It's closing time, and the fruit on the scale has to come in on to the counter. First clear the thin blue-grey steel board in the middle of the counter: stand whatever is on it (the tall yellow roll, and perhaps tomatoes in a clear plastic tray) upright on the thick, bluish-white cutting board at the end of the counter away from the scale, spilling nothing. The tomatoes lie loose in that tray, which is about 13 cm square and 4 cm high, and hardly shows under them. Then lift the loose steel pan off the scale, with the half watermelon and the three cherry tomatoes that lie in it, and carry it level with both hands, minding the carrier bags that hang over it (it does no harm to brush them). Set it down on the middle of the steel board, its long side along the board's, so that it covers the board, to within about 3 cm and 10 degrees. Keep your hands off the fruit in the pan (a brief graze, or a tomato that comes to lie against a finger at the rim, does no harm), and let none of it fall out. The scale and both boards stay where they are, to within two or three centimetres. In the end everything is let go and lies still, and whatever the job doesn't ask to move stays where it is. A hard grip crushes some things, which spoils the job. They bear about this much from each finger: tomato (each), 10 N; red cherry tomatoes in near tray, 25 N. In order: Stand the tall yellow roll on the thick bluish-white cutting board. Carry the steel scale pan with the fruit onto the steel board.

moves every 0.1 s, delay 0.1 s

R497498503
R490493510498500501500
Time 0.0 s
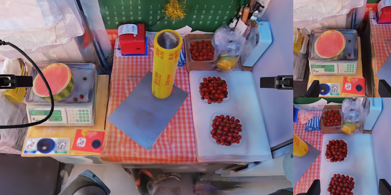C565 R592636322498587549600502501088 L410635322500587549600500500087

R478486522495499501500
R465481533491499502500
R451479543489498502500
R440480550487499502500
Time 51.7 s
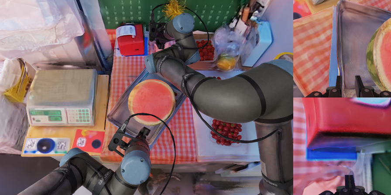C565 R512723434467582546501452587000 L493714303497587550551458575023

R505504501
R506504501
R506504501
R505504501500500499500
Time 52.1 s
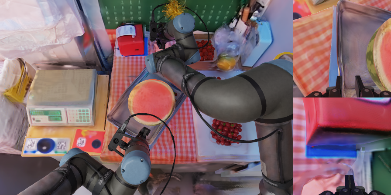C565 R513723434467583546500451587000 L493714303497587550551458575023

R505504501
R505504501500499498500
R506504501
R506504501
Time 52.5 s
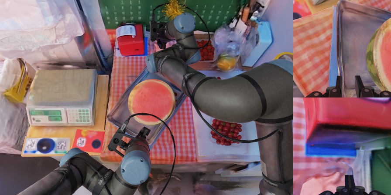C565 R514723435468583546499451587000 L493714303497587550551458575023

R506504502
R506504501
R506505501
R506505501499500498500
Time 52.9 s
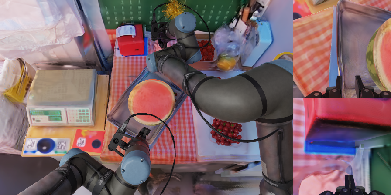C565 R515723435468583546498451587000 L493714303497587550551458575023

R506504501
R506504501
R506504501
R506504501
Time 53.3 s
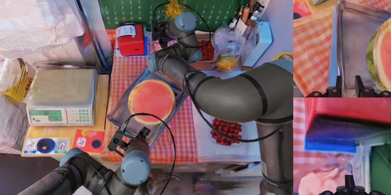C565 R516723436469583546498451587000 L493714303497587550551458575023

R506504501500500499500
R505505501
R506505501
R506505501500500498500
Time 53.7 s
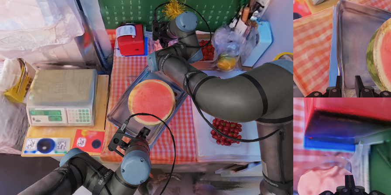C565 R517723436469583546497451587000 L493714303497587550551458575023

R506504501
R506504501
R505504500
R506504501
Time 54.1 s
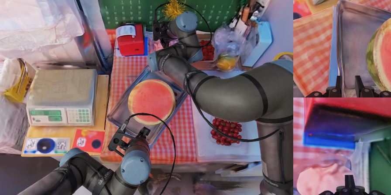C565 R518723436470583546496451587000 L493714303497587550551458575023

R506504501499500499500
R506504501
R505504501500500498500
R505505501
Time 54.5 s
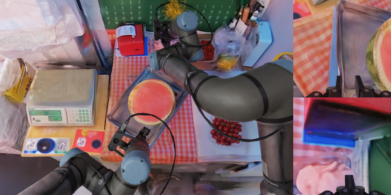C565 R519723437470584546496451587000 L493714303497587550551458575023

R505505501
R505505500
R505505500499499499500
R506505500
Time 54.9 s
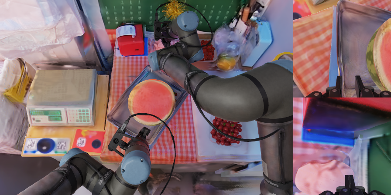C565 R520723437471584547495450587000 L493714303497587550551458575023

R505505501
R506504501500500499500
R506504501
R506504501
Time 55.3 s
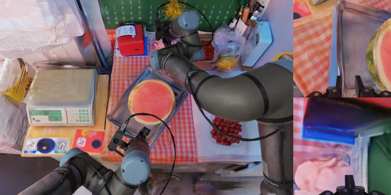C565 R521724437471584546494450587000 L493714303497587550551458575023

R506504501500500498500
R506504501
R506504501
R505504500
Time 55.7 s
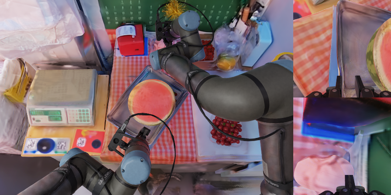C565 R522724438472584546493450586000 L493714303497587550551458575023

R506504501
R506504501
R506504501499500498500
R505504501
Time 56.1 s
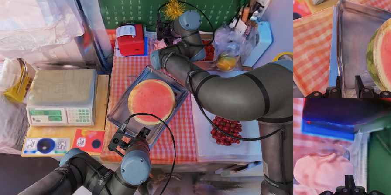C565 R523724438472584546493450586000 L493714303497587550551458575023

R505504501
R505504501
R506505501
R506505501500500499500
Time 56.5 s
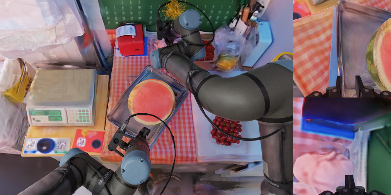C565 R524724438473585546492450586000 L493714303497587550551458575023

R505505501
R505504501
R506505500500500498500
R506504501
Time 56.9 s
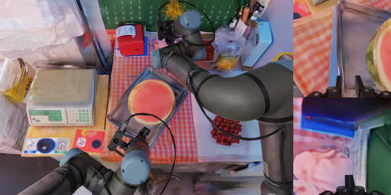C565 R524724439473584546492450586000 L493714303497587550551458575023

R506504501
R505503501
R506504501
R506504501499500499500
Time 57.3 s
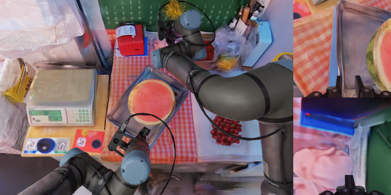C565 R525724439474585547491450586000 L493714303497587550551458575023

R506504501
R506505500499499498500
R506505500
R505505501
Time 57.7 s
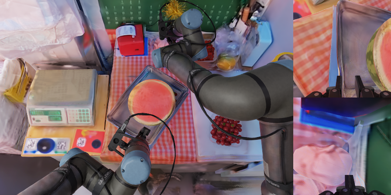C565 R527724439475585546490450586000 L493714303497587550551458575023

R506504501
R506504501
R506504501
R506504501500500499500
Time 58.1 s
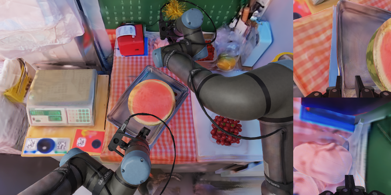C565 R527724440475585546489450586000 L493714303497587550551458575023

R506504501
R506505501
R506505500500500498500
R506505500
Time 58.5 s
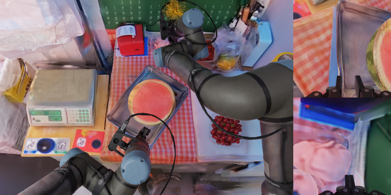C565 R528724440475585546489450586000 L493714303497587550551458575023

R506504501
R504503501
R505503501
R506504500499500499500
